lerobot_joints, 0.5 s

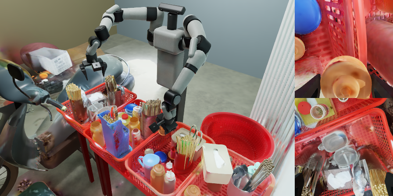R joints -89 34 -71 -84 22 61 -73, 499 -128 393, 1 7 -100, 93 -37 -1, 89. L joints -82 39 -111 -63 107 47 -24, 378 270 164, -8 -33 -94, -15 -93 34, 55. Camera 1093 812 983, -61 -56 -56, -68 74 0
{"right_j1.pos": -89.4, "right_j2.pos": 34.1, "right_j3.pos": -70.8, "right_j4.pos": -84.2, "right_j5.pos": 21.5, "right_j6.pos": 61.5, "right_j7.pos": -72.6, "right_grip.pos": 99, "left_j1.pos": -81.7, "left_j2.pos": 39.4, "left_j3.pos": -110.6, "left_j4.pos": -63.5, "left_j5.pos": 107.4, "left_j6.pos": 46.9, "left_j7.pos": -24.4, "left_grip.pos": 61}

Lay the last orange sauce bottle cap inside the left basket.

{"right_j1.pos": -89.4, "right_j2.pos": 34.1, "right_j3.pos": -70.8, "right_j4.pos": -84.2, "right_j5.pos": 21.5, "right_j6.pos": 61.5, "right_j7.pos": -72.6, "right_grip.pos": 100, "left_j1.pos": -75.7, "left_j2.pos": 36.6, "left_j3.pos": -113.1, "left_j4.pos": -58.1, "left_j5.pos": 110.7, "left_j6.pos": 43.4, "left_j7.pos": -21.4, "left_grip.pos": 16}
